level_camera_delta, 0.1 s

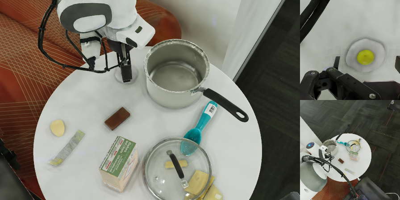R -75 845 613, -1 100 0, -19 0 98, 88. Camera 875, 0 86 51, 100 0 0

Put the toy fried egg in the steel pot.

R504515502500502500500
